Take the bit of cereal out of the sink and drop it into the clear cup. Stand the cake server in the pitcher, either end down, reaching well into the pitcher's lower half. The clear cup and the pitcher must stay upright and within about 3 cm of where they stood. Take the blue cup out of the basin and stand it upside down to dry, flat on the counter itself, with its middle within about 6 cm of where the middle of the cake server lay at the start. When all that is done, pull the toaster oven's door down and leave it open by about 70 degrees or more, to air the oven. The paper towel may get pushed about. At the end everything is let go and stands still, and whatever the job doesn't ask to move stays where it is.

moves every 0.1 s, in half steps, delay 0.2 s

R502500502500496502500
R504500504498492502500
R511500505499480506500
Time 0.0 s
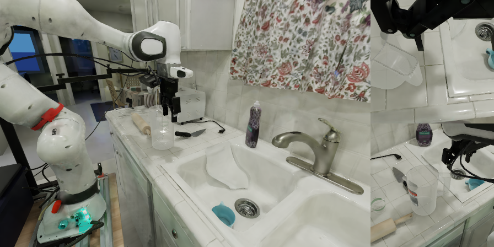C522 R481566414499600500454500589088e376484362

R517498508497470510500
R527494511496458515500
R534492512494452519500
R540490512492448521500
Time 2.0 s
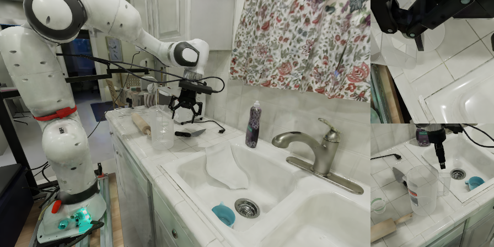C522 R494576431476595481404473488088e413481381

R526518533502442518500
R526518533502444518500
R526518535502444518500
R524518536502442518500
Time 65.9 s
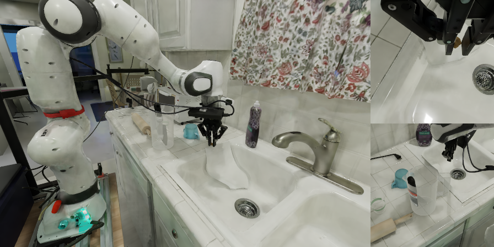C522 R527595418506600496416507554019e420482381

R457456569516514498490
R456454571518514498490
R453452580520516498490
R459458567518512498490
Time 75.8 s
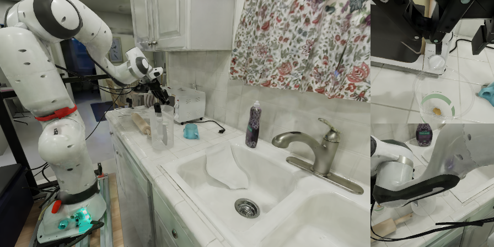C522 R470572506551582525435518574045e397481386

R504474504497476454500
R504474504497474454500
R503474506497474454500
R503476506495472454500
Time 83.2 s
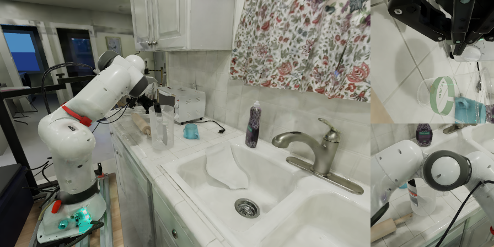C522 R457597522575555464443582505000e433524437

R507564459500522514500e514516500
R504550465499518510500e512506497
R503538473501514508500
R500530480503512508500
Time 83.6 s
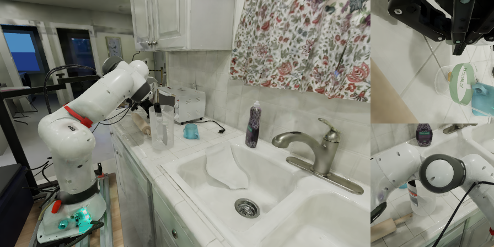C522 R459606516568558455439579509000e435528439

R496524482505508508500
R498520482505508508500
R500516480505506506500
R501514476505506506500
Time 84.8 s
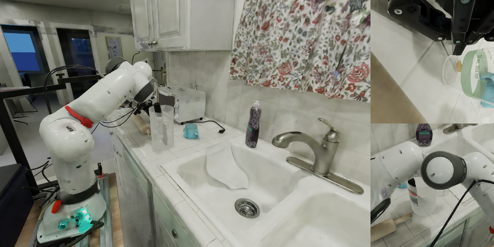C522 R463611511566558453438578510000e438528437

R490498487504504504500
R489498487504504504500
R489498487504504504500
R491496491504502504500
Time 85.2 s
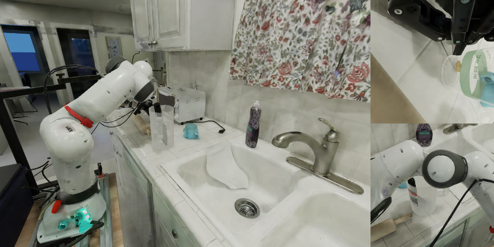C522 R463611510565559452438578511000e439527436

R495496494
R498498496
hold
hold
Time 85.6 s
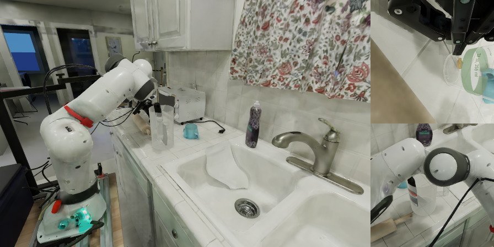C522 R462610509564561453437577513000e439525435

hold
hold
hold
hold
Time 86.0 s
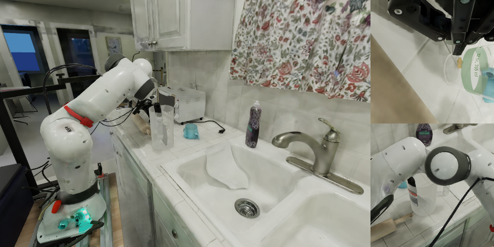C522 R461610509564561453437576513000e439525435

R497496508
R492490515
R480470536502496498500
R468450558502494496500
R464430574501486490500
R467416580498478484500
R487422568498468478514
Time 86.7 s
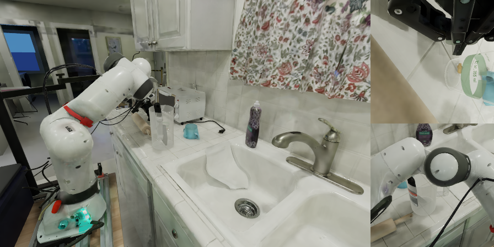C522 R457607514565562457437576514000e436524436

R510436553497462474505
R532452535497458470500
R543464525498454468500
R549468521498450468505e499436456
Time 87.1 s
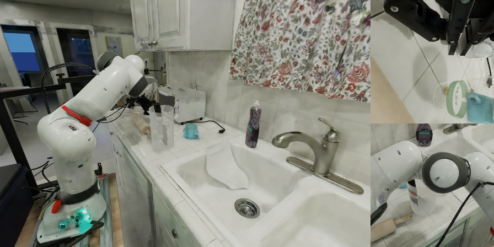C522 R454597524577556469443582506005e431521437

R550468517500448466505e498430448
R550462515500446466506
R548458513500446464500
R544458513500446464506
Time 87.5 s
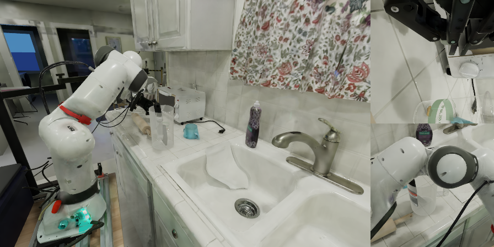C522 R459595527588546489453588498011e432515432

R540458514500446464500
R527452521502446466512
R515444528506448467508
R497430541511448471516
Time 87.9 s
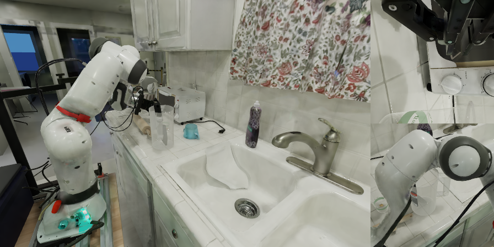C522 R465592530594533512468594489017e433507425

R481418550515448474509
R470410558515446476516
R464406558518446478508e456444449
R462406557518448478511e456450453
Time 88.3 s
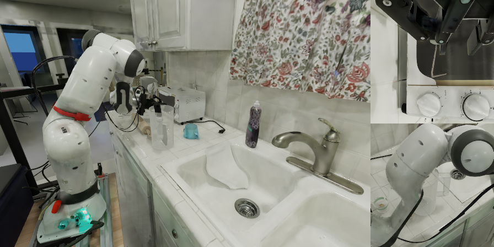C522 R465585536591523534480597489035e431501419

R462410555518450480500
R469424544514460482500
R478440535512468485500
R485460524509480489500
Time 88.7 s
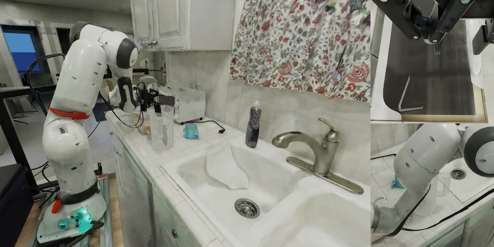C522 R459572545580511559491599494047e427495412

R490474515505486493500
R491482513503490494500
R493482511503492494500
R495482511503494494500
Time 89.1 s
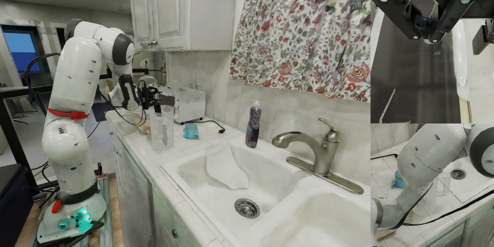C522 R458569547577508564493600495047e425493410

R495482513504494496500
R497484510504494496500
R497488508
R498494504
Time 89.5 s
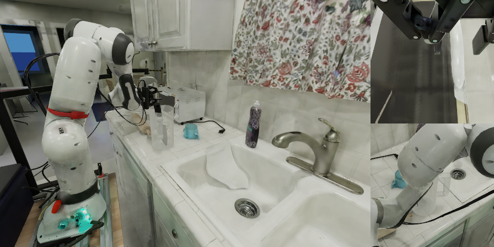C522 R457568547575506566495600496047e425493410

hold
hold
hold
hold
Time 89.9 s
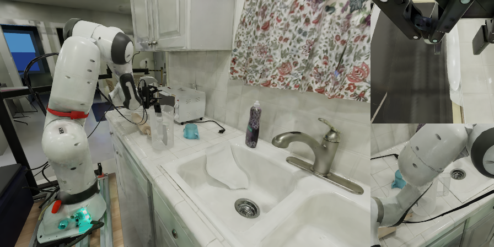C522 R457567548575505566496600497047e425493410

R505502508
R511502513
R525502523500502500492
R534504534500502502492
R535506540500502502494
R533510543
R522514536498500504462
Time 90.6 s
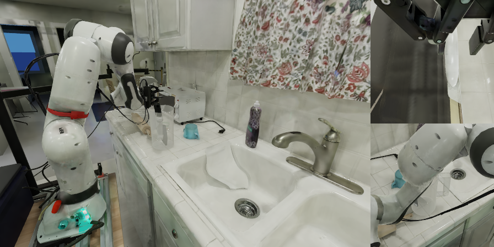C522 R461566549575503566498600498038e426493410

R513516529496500502462
R507514523496500502465
R504506520496502500474
R504502520498502500480
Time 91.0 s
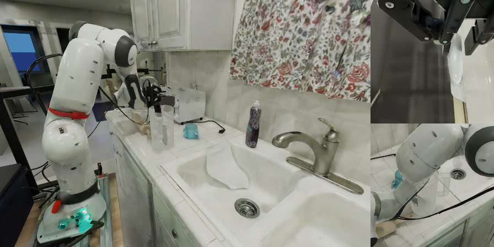C522 R463567551574505567496600498021e428495411

R504502520498502500480
R504502520498502500480
R504502520
R504502520
R504502520
R504502520
R498502514500502498490
R489504509
R474508499503502494490
R458512489507502489490
R443518480511502487490
R437522475511500487490
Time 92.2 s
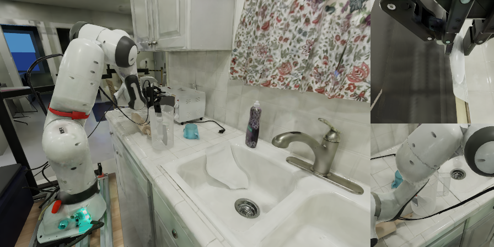C522 R462567551575502566498600499021e428495412

R443522480507500489490
R448524482505500491490
R454526485503500494490
R456526487503500494490
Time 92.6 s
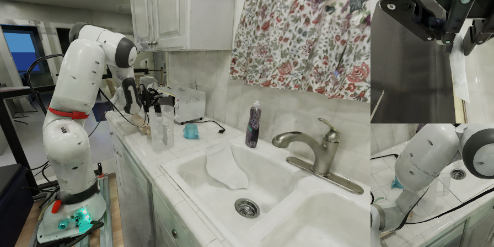C522 R457569547575494566504600504021e426496414

R458526489
R463526492502498496490
R465526492
R465526492502498496490
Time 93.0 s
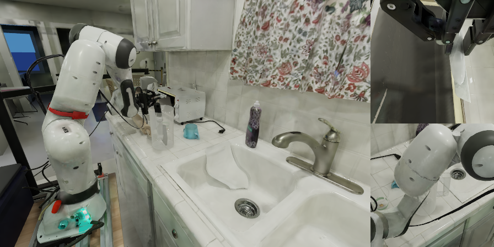C522 R454570545575490565507600507021e426496415

R463528492
R465526494502500498490
R470524497
R474522499
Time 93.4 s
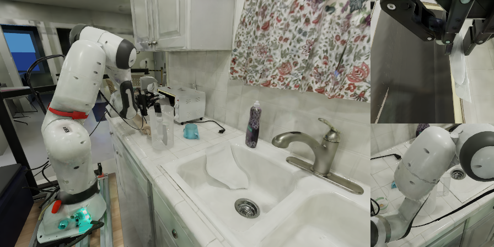C522 R452571544574488566509599508021e426497416

R478520500
R478520502
R478520502
R480518502
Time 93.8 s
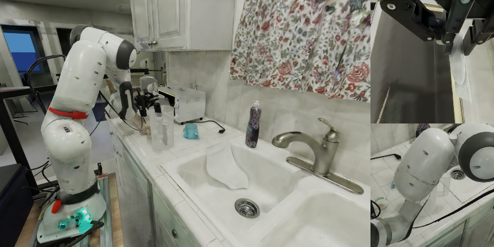C522 R451571543575487565510599509021e425497416

R482518504
R485516506
R485516506
R487516508
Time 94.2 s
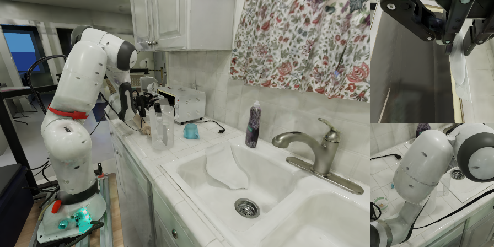C522 R450572543575486565510599509021e426497417

R487516508
R494508505
R502500500
R502500500498498502540
R500500500498498502540
R502500500498498502540
R506496499498500502538
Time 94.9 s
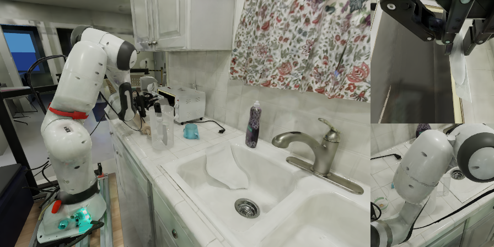C522 R450572543574487566510599509030e425497417

R510492499498500502528
R512490499500502502520
R512490499500502500511
R512490499
